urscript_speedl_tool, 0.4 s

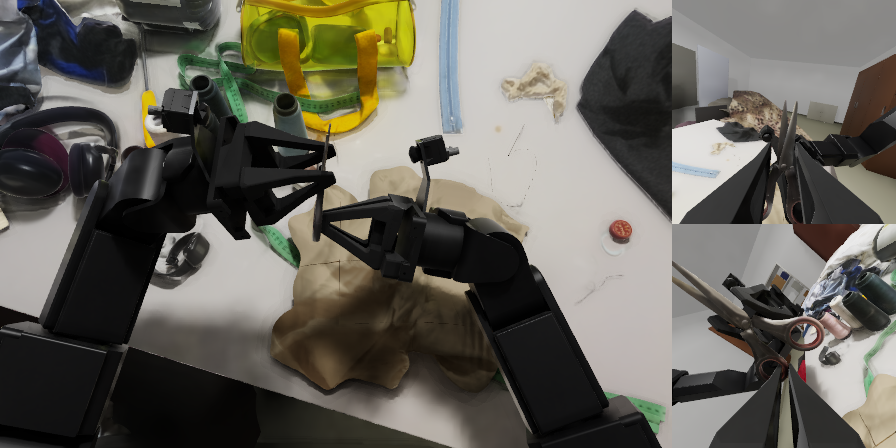R -16 447 175, -98 -11 15, 0 81 59, 7. L -18 373 201, 98 -21 4, 0 -16 -99, 28. Camera 632, -1 93 36, 100 1 0

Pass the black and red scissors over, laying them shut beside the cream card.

speedl(in_tool([0.000, 0.001, 0.000, 0.00, 0.00, 0.00]), a=5) # right
rq_move(255) # right
speedl(in_tool([-0.006, -0.004, 0.000, 0.00, 0.00, 0.00]), a=5) # left
rq_move(255) # left
